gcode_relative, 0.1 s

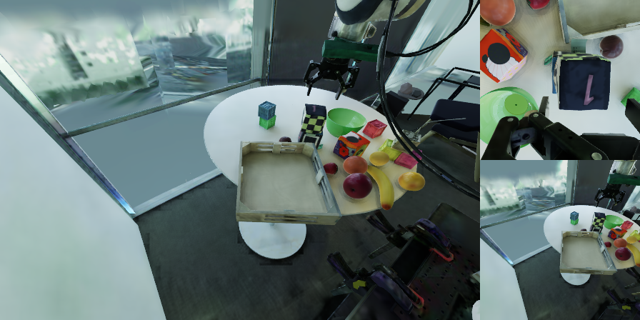R 643 -118 208, 2 2 -100, 73 69 3, 88. Camera 315 438 493, 58 -39 -72, -55 -83 0

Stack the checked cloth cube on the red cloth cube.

G91 G1 X0.3 Y0.5 Z0.1 A0.0 B0.0 C-0.3 S87.6
